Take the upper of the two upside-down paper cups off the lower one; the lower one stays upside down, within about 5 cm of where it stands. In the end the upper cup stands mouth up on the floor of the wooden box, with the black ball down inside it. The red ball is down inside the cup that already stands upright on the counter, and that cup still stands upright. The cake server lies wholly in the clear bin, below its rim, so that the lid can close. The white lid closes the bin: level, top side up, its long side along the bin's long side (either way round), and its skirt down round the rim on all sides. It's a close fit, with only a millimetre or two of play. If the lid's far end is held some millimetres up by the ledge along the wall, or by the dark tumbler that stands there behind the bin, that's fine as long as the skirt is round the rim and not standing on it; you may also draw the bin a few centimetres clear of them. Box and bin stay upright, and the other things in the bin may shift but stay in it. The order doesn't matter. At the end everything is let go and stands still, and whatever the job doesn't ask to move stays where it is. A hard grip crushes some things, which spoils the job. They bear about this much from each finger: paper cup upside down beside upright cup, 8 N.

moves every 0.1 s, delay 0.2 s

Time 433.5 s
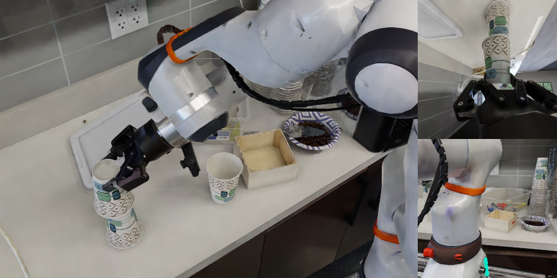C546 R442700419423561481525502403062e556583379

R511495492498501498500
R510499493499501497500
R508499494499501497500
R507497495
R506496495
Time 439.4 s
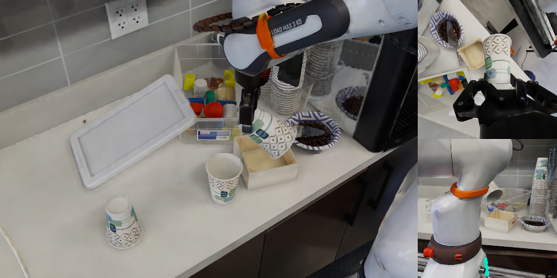C546 R521698456504600492479493402062e585578377

R513501504499502495500
R511500503499502496500
R509499503499502496500
R506499502500501497500
R505499501
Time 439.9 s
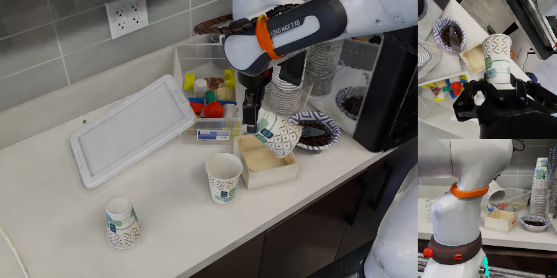C546 R523699457507599492478494403062e584578378

R505499500
R505498500
R504498500
R503498500
R502499500
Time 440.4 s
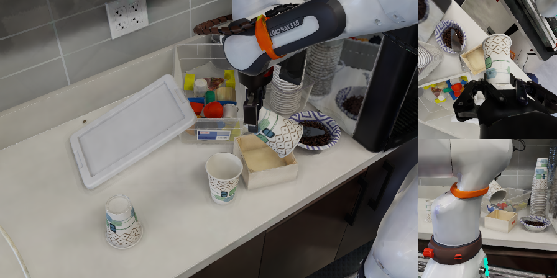C546 R524699458509599492477494403062e583578379

hold
hold
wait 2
R509510504500502497500
R519520510500503493500
R523527513499503491500
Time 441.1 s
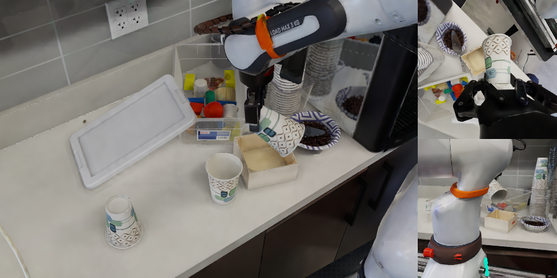C546 R525699458510599492477494403062e583578379

R527534515499504490500
R527537518499504489500
R525534520500504490500
R524536522500504490500
R524538523501504490500
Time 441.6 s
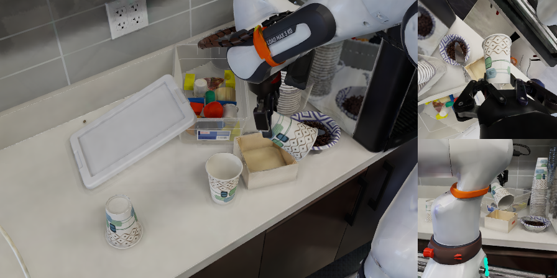C546 R535707461521597490472496404062e578579384

R519533521501503492500
R514532518501502494500
R508530515502502496500
R503528511
R501527509
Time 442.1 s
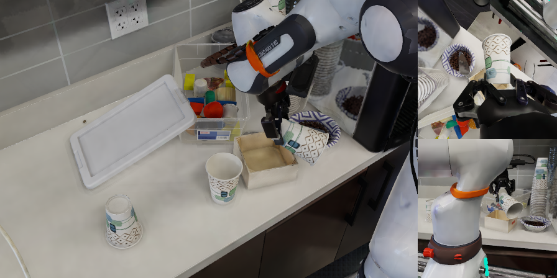C546 R543718466532594487468498405062e569582392

R500526507
R499525506
R496522507
R492519507
R486517508
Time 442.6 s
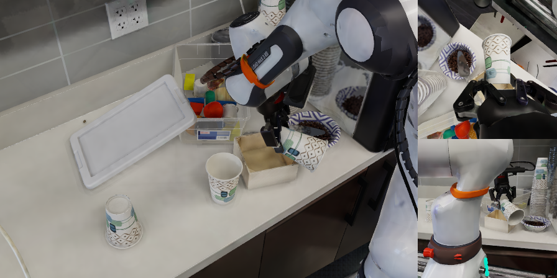C546 R544727467534593488467500406062e563585396

R479517509
R477519508501501503500
R478521508
R481522507
R483523506
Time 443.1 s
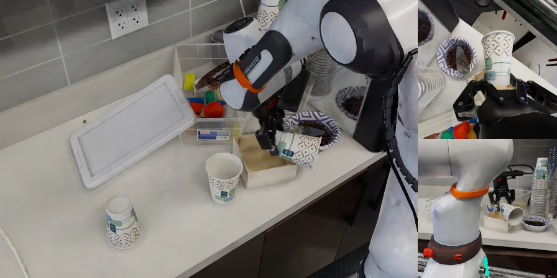C546 R541731469534593488468500405062e559588399

R485523505
R487523505
R489523504
R491523504
R493523503
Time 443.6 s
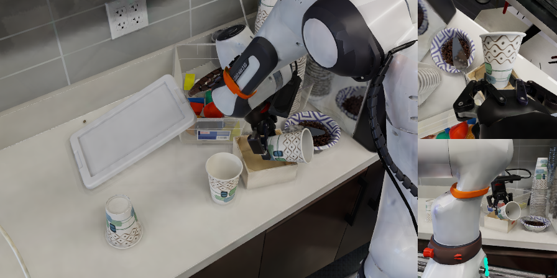C546 R537737470534593488467500405062e554591403

R494523503
R499519501
R503515500
R503510500
R505508499499500500500
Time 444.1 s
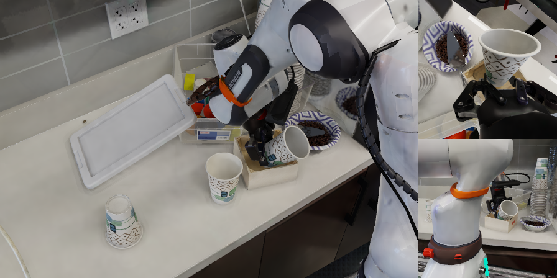C546 R537743470534593488467500406062e550594405

R507507499499500497500
R507507499499500497500
R508507499497500492500e490510507
R508507500496500488500e483516509
R506507501496500487500
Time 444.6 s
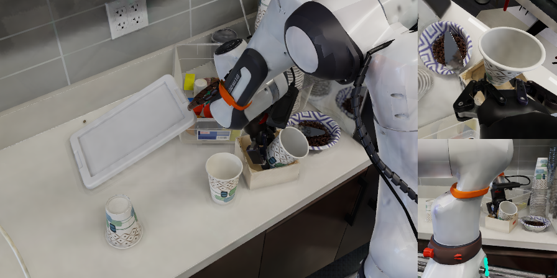C546 R538745469536592487467500406062e549596407

R502507503498500491500
R500506503499500494500
R500504503500500497500
R500502502
hold
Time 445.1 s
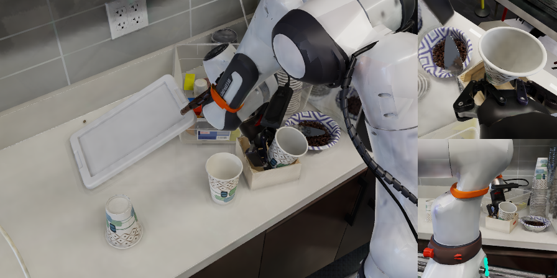C546 R540746469546587483467499406062e545599409

hold
hold
R497495502500500499512
R495489503500500499512
R491481505500500499510
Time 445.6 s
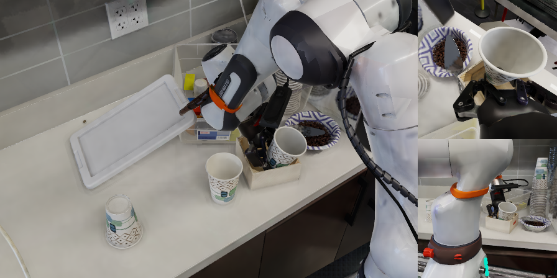C546 R540747469546587483467499406062e544600409

R488476505
R484468506502500504500
R481461506503500508500
R479453505504500513500
R478447503505500517500
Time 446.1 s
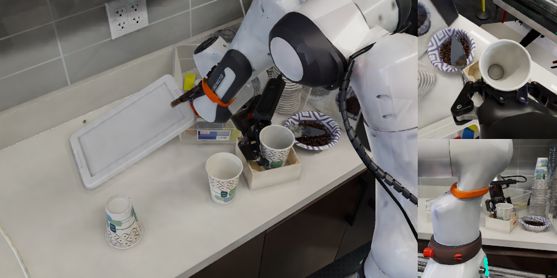C546 R536741472547587484467500406073e545599407

R480441502505502522500
R483438499504503526500
R484449506501508527500
R484461514498513526500
R483475522495517524500
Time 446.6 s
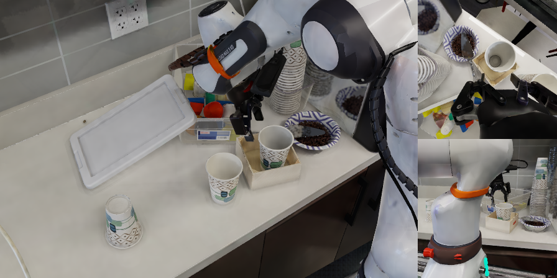C546 R527723477531595489464501407073e554590401

R480484529493518522500
R477491533492519520500
R475496537491519519500
R473504539491519518500
R472509541491519518500
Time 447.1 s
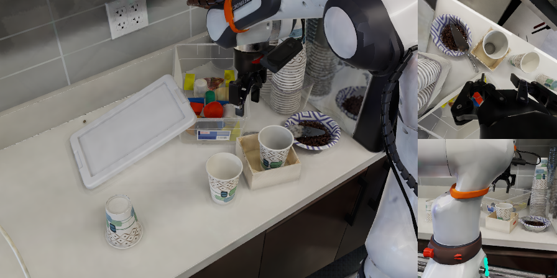C546 R521713484501598480445484418073e561588402

R472514541491518518500
R474516539492517517500
R479514532494513514500
R482516523496509511500
R484515516498506509500
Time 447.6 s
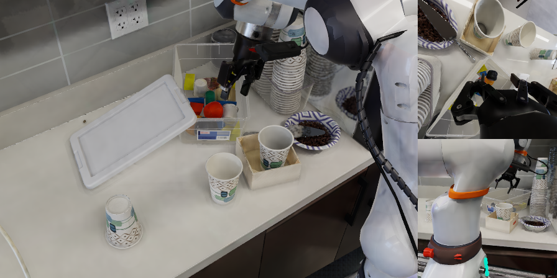C546 R512715496476593473431464437073e557596413

R485514511499504508500
R487513509500503507500
R490511509500503506500
R491510509501503505500
R492510510501503505500
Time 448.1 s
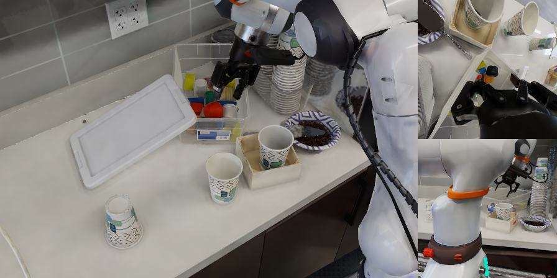C546 R508721499468590471429457444073e555601418

R493510510501503505500
R493510510502503505500
R495508510502503505500
R496505510502502504500
R498503510503502504500
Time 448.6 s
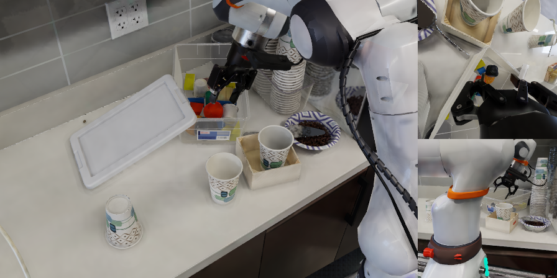C546 R505724500466589470429454447073e554603420

R498501510503501504500
R498501509503501504500
R499501508503501504500
R500502507502501503500
R500502504
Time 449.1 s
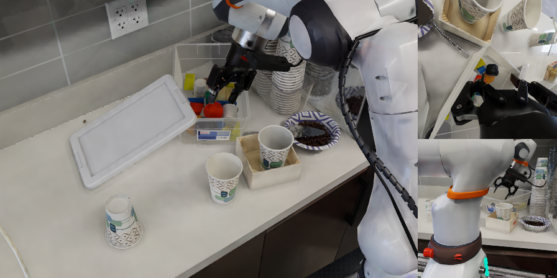C546 R505724501464589470429454447073e554603421

R500502502
hold
hold
hold
hold
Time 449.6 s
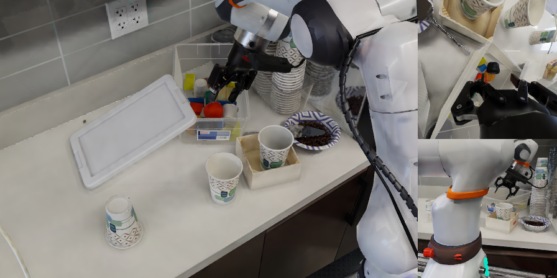C546 R505725502462588472429453447073e555604422

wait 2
R495507500
R489515501
R485525498
R483532496
R485533494
R488533493
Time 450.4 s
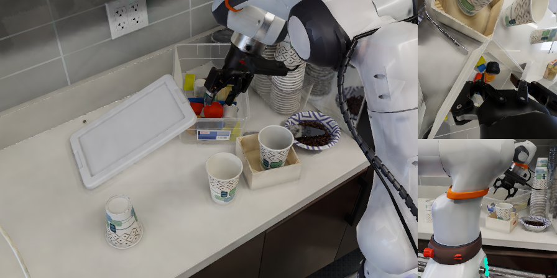C546 R502728502461588472430452447073e554605423

R491527494
R493520496
R495515497
R496512498
R496510498
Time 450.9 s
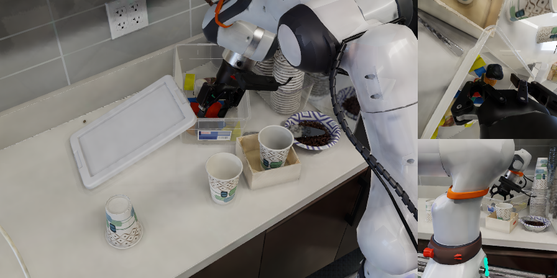C546 R497738499462588472429453447073e551610425

R496510498
R496510498
R495509498
R496508498
R497507498
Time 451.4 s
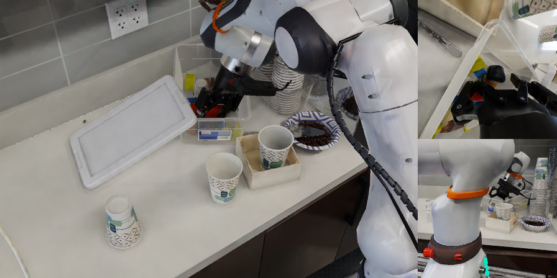C546 R496741498462588472429452448073e550611426

R498507498
R499507498
R499507498500499499460
R499506498500499499460
R499507498500499499460
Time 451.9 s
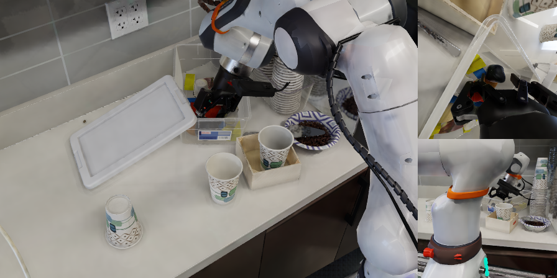C546 R496742498461588472429452447072e549612426

R499507497500499499460
R500506497500500499460
R500505497500500499460
R500505497500500499460
R500504497500500499460
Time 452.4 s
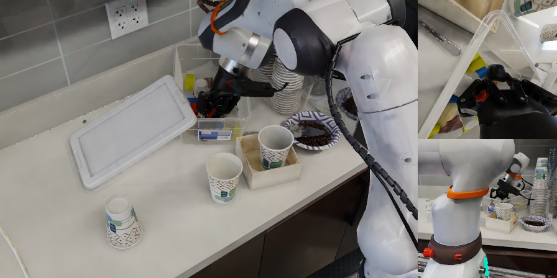C546 R495742499462588472430453447045e549612426

R500504497
R500504497
R500504496
R500504496
R500504496
R501504496
R501504496
R501504496
R501504496
R501504496
R501504496
R501504496
R508487502
R515471507
R519451510
R523433512
R518416506
R513430499
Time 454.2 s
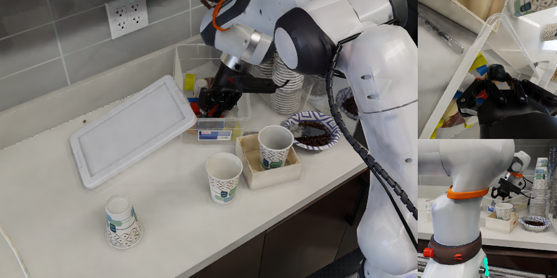C546 R497739501462588473430453446045e550611425

R509427494
R518433482500498496490
R529433473503496493490
R538445463505495490490
R544456455506494489490
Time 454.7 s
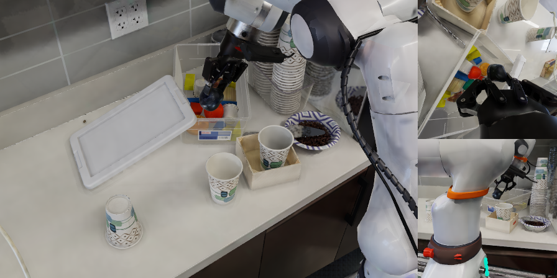C546 R500717504462589475431455444045e555601419

R546468450507494489490
R537478460506496492490
R537485461507496492490
R539488461508496491490
R544489459510495490490
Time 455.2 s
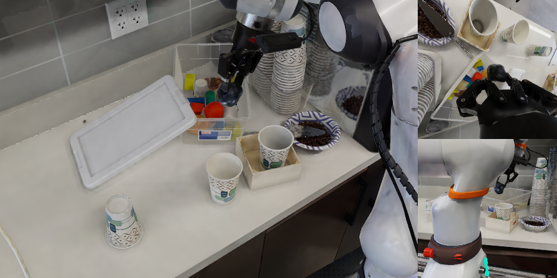C546 R511706494475594479432467434045e562590406

R535488465508496493490
R535489463508496493490
R537492463509496493490
R539496463509495492490
R533495466508496494490
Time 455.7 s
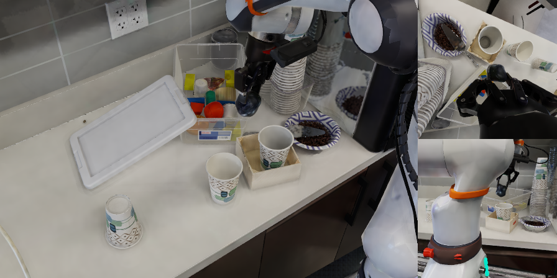C546 R523706485486598486435481426045e569584396

R528497469507497495490
R523498474507498496490
R521499478506499496490
R518499481505499497490
R515497483505500498490
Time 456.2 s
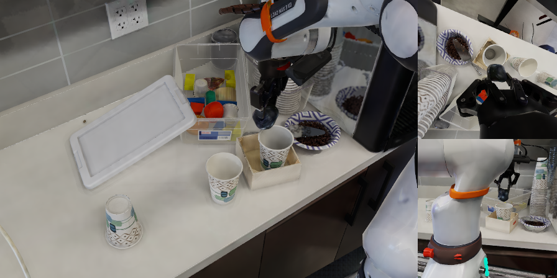C546 R532709476495600493440492421045e576580388

R513496486504500498490
R512495487504500498490
R511495488504500499490
R511495489504500499490
R510494489504500499490
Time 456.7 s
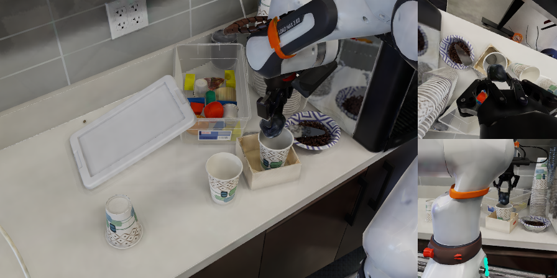C546 R536711473499600497442497419044e578580386

R509492491503501499490
R507491493
R506490495
R505490495
R505490496
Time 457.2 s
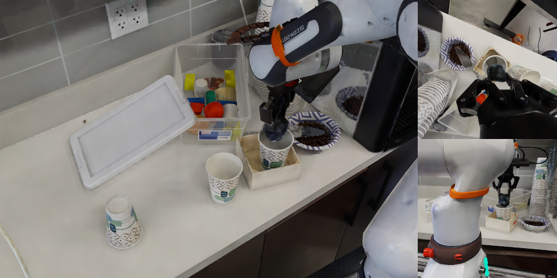C546 R538713471500600498443498418044e579579384

R505490496
R504491496
R504493496
R503496497
R503499499
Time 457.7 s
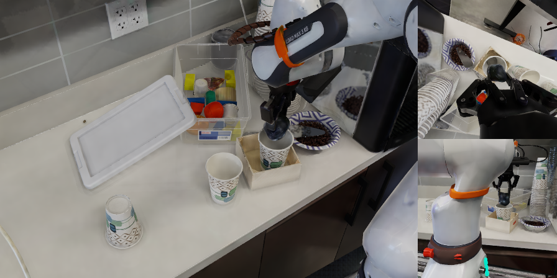C546 R538711470500600500442500419044e581579383

hold
R500502502
R499502502
R499502502
R499502502
R499502502
R499502502
R499502502
R499501502
R499501503
